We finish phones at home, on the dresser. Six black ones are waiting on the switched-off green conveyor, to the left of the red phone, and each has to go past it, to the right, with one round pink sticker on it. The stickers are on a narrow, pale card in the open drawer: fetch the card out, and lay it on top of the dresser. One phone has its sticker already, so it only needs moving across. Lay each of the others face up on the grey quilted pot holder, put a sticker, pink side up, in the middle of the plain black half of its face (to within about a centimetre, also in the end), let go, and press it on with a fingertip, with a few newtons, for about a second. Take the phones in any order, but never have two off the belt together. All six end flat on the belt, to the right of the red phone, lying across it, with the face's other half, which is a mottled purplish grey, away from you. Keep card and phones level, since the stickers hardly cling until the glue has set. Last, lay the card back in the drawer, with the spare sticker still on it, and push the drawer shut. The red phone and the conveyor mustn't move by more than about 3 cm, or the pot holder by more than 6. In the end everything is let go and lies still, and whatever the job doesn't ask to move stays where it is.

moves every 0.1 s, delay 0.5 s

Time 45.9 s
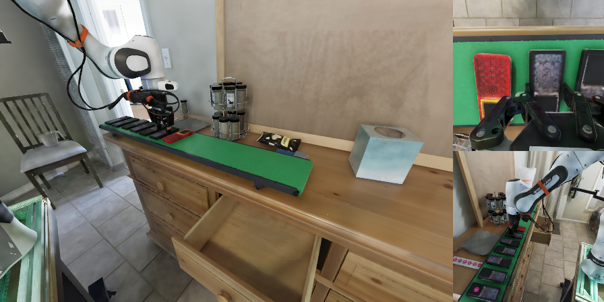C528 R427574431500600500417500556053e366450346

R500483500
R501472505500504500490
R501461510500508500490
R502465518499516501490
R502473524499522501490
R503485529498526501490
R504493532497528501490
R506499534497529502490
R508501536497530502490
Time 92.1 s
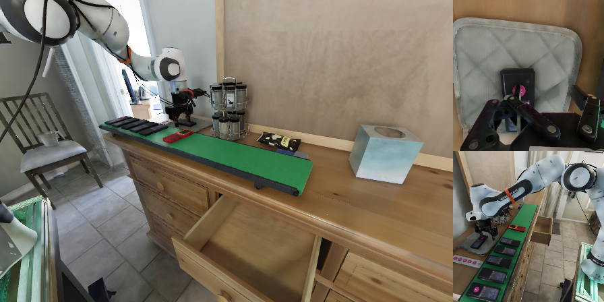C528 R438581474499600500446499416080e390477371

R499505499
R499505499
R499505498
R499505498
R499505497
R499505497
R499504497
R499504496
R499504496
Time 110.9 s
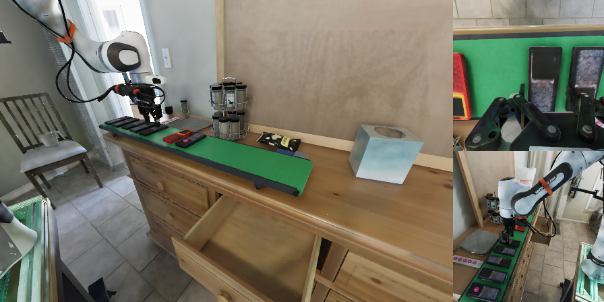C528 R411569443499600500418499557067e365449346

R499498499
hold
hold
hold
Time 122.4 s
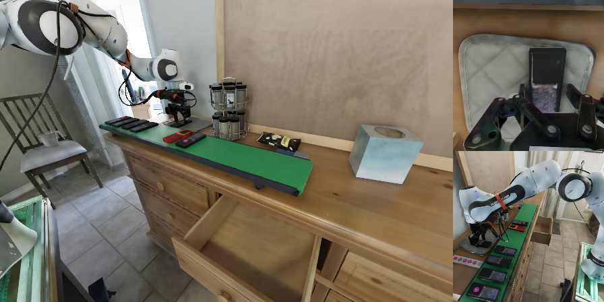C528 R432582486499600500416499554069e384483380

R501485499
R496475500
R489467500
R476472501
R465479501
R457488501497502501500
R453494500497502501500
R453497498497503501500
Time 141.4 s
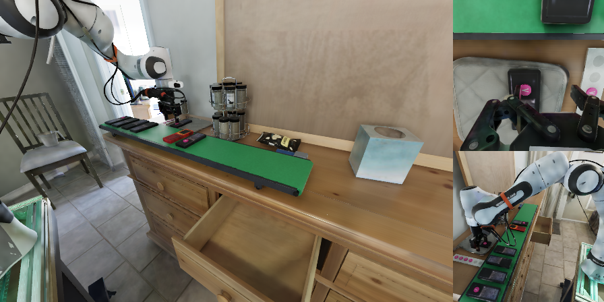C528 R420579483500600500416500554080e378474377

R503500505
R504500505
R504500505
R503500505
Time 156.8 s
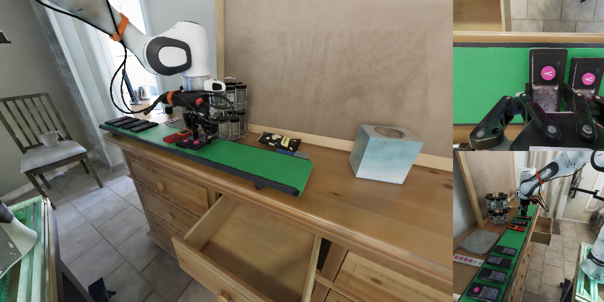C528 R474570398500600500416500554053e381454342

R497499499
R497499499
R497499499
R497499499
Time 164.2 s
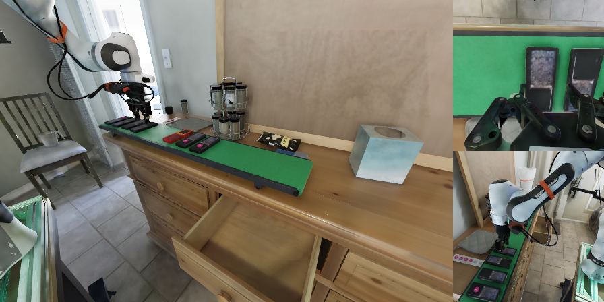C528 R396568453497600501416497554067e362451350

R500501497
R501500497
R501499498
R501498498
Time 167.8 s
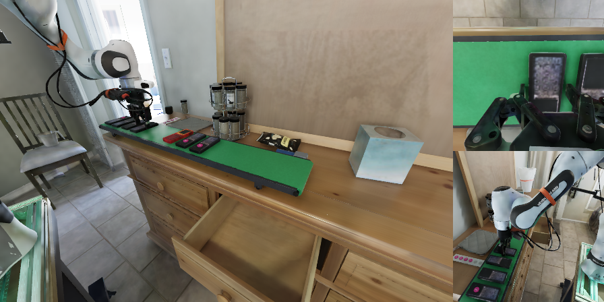C528 R396574452500600500417500555067e363451352

hold
hold
hold
hold
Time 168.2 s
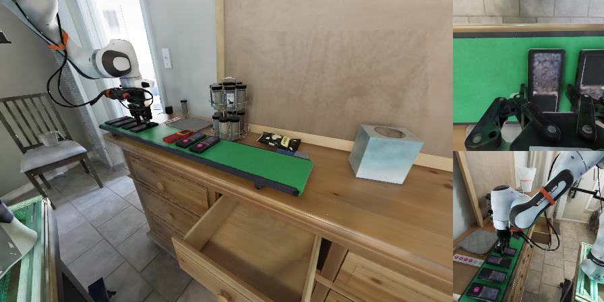C528 R396574453500600501417500556067e363451352

hold
R499500499499500501460
R500500499499500500460
R500500500500500500460
R500500500500500500460
R500500500500500500460
R500500500500500500460
R500500500500500500460
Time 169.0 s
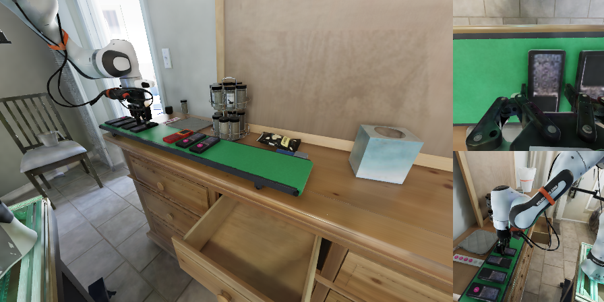C528 R396574452500600500417500556059e363451352

hold
hold
hold
hold
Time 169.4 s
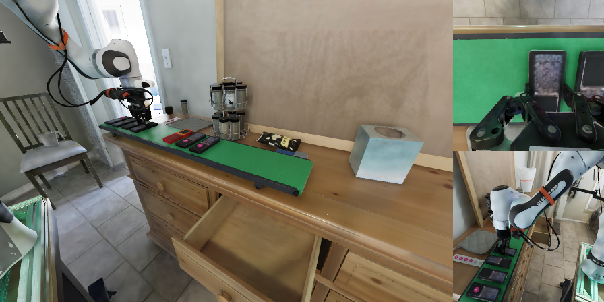C528 R396574452500600500417500556053e363451352

R500492500
R500484500
R504473503500504500490
R507464506501508500490
R513468510501515500490
R518476513501521500490
R521487515500524501490
R523496518500526501490
R524501522500526501490
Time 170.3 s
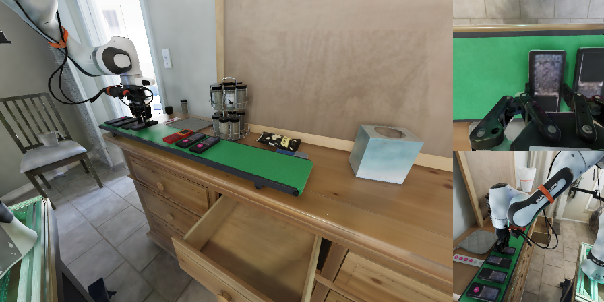C528 R397569454500600499419501558053e363451352

R524504524500526501490
R524503525500526501490
R525502525500526501490
R525501525500526501490
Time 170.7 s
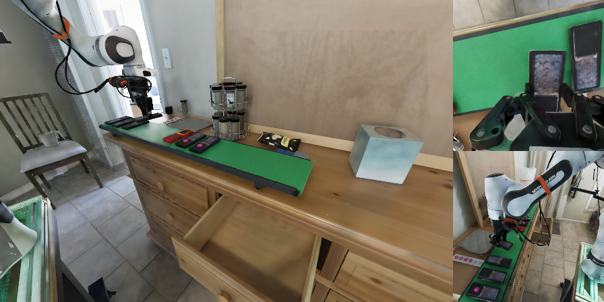C528 R404563457501600500434501575053e364452353

R525501525500526501490
R524501526500527501490
R524501526500527501490
R524501527501527501490
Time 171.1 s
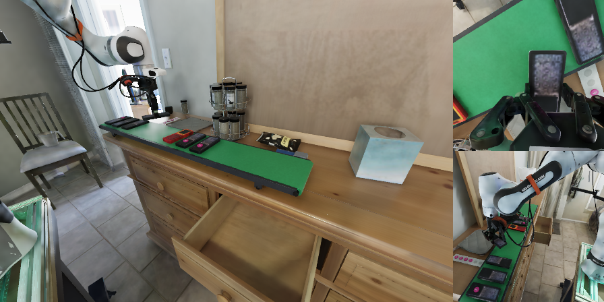C528 R411563463501600500457500590053e367455358

R524501527501526502490
R523501527501526502490
R522501528501527503490
R522501528501527503490
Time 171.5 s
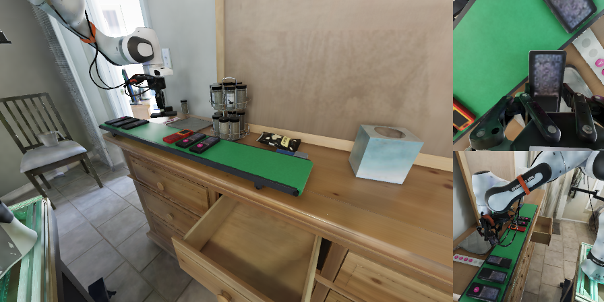C528 R419563469501600499483501599053e371460364

R522502529502527503490
R522505529502527503490
R522509529502527503490
R519518526502524503490
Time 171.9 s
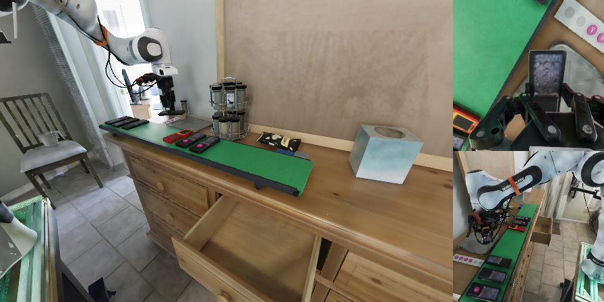C528 R427563474503600499510501599053e374466370

R515524523502519503490
R509522518502513503490
R503521513502508503490
R499517509502505502490
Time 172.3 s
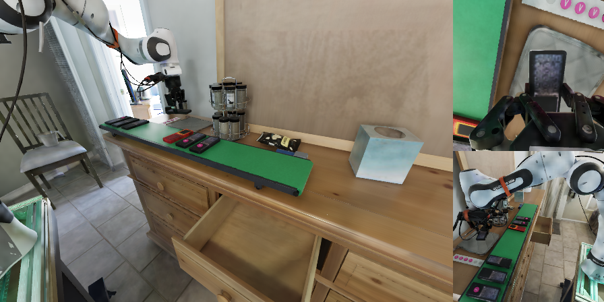C528 R435564480502600499537500593053e377474377

R497514507502503502490
R497512507502502502490
R498509507503501502490
R499509507504501502490
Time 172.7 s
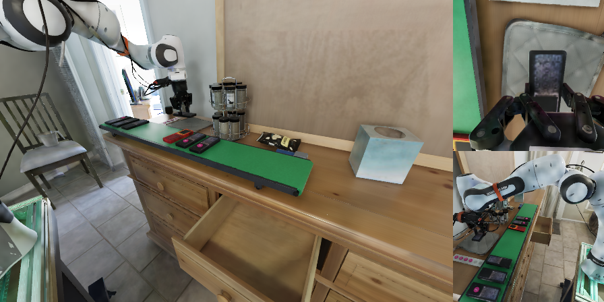C528 R439571484502600498551500586053e380481381

R500509507504501502490
R499510507504501502490
R499511506504501502490
R499510506504501502490
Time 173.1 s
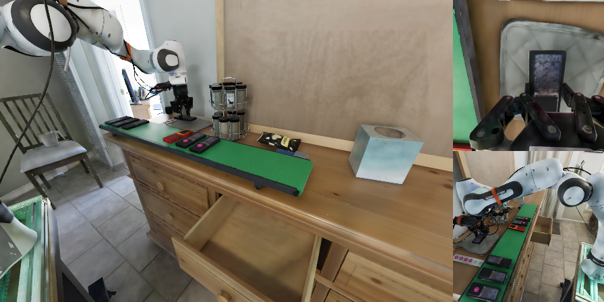C528 R438574484502600497553502585053e380483383

R498507506504501502490
R498505506504501502490
R498503506504501502490
R498502506504501502490
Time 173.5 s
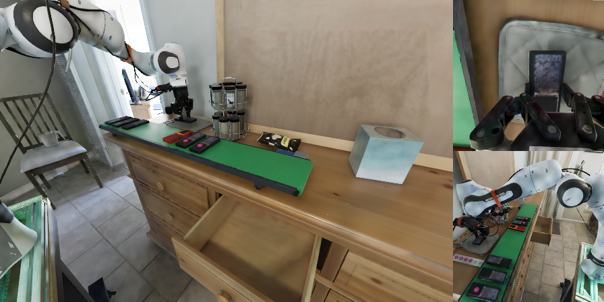C528 R439577484502600497553502585053e380484383

R498502506504501502490
R498502503503500502490
R499502501
R499502499
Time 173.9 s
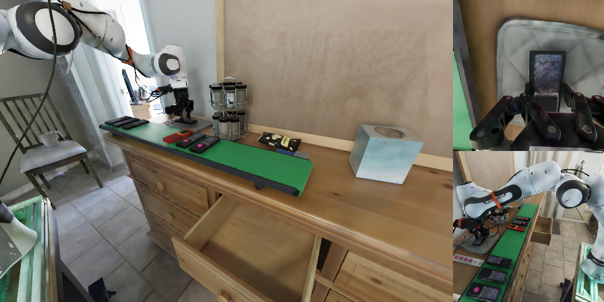C528 R439578484502600496553502585053e380485384

hold
hold
hold
R499498499
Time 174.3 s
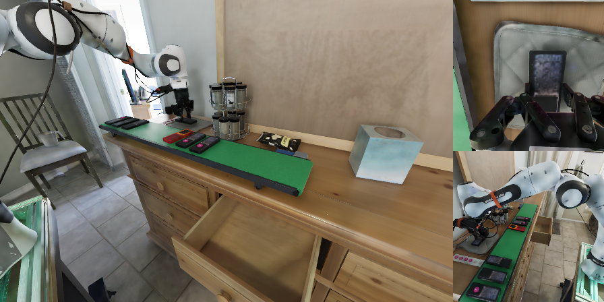C528 R438578486500600500555500584053e380485384

R499498499
R499498499
R499498499
R499498499
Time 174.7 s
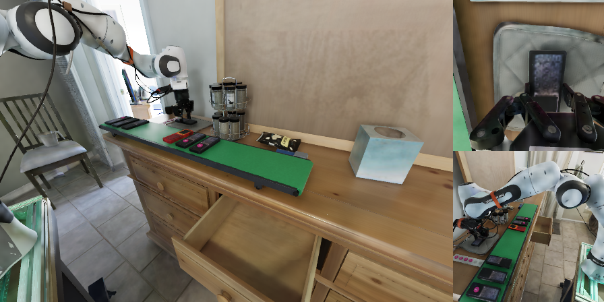C528 R438579486500600500554500584053e380485384

R500501499
R500504499
R500507500
R500509500
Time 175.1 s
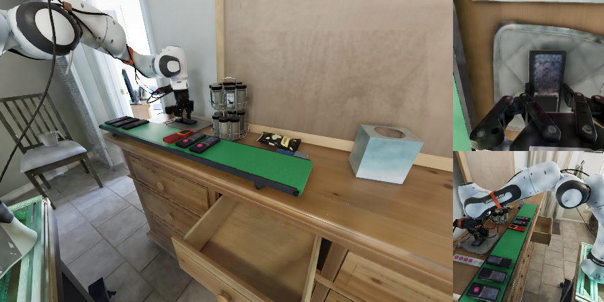C528 R438579486500600500553500585053e380485384

R500508500
R501506501
R501504502
R501503502
R501503502500501500515
R501503502500501500515
R501503502500500500515
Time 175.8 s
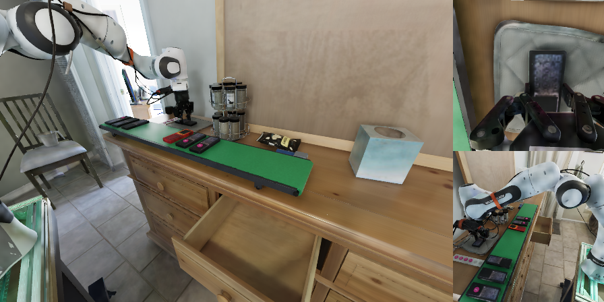C528 R438581485500600500553501584053e380485384

R501503502500500500509
R501503502
R501502502
R501501502
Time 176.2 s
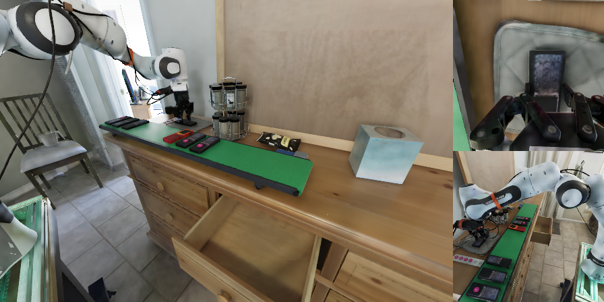C528 R438581485499600500554501584059e380485384

R501500502
R501499502
R501499502
R501499502
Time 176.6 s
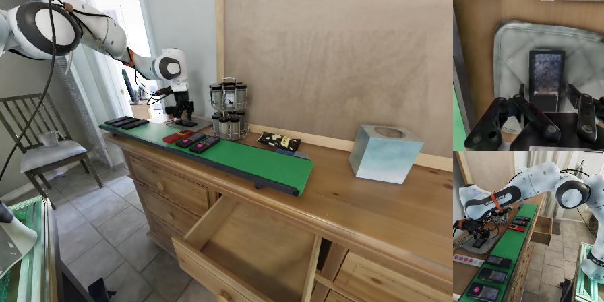C528 R438581485499600500554501584068e381485384

R501492501
R500484500
R495476501500495500500
R490471500499489500500
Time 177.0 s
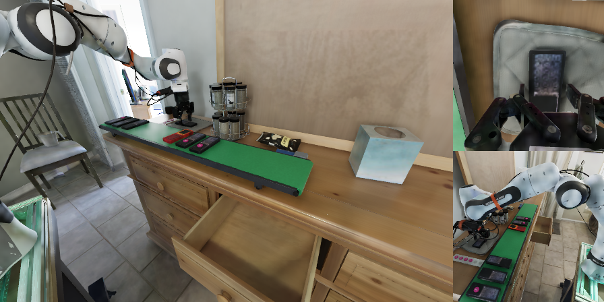C528 R438581486499600500554501584068e381485384

R482476499498482501500
R476482499497478501500
R474489499497475500500
R475494499497473500500
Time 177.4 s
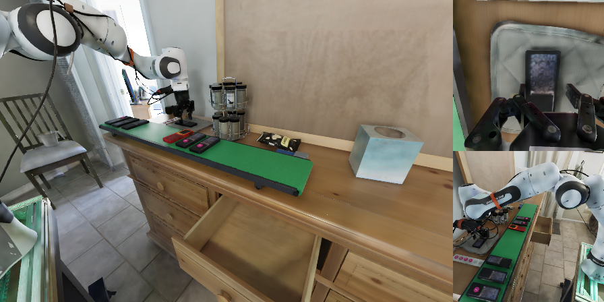C528 R439579487500600501553499585068e381485384

R476496498497472499500
R477496497497472499500
R477495496497472498500
R477495496497472498500
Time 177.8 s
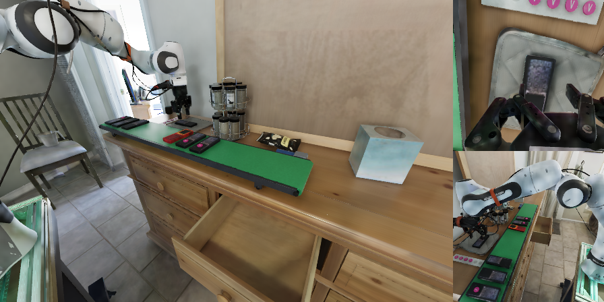C528 R434574491499600503536498593068e379484384

R477495496497472498500
R477495496497472498500
R477495495497472498500
R477496495497472498500
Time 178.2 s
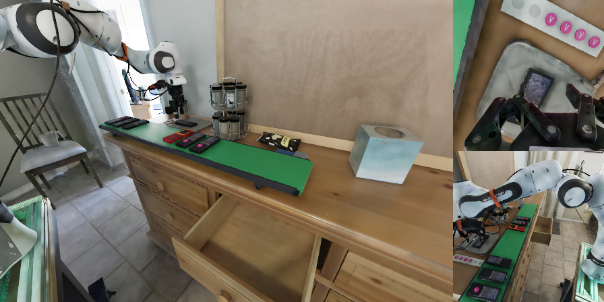C528 R428574494498600503509497600068e378484384

R478496495497472497500
R478496495497472497500
R478496495497472497500
R477496496497472497500
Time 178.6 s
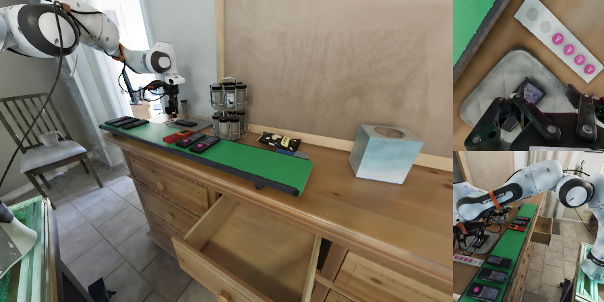C528 R422574496498600503482497598068e377484385

R478497496497472497500
R478497496497471497500
R479498496497471498500
R479499496497472498500
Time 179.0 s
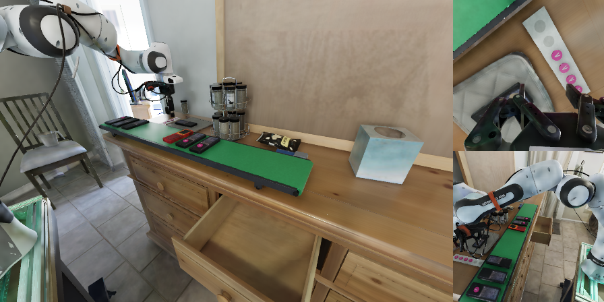C528 R416574498498600503459497591068e376484385

R483504495497476497500
R487508494497481497500
R491511493497486497500
R493511494497489497500
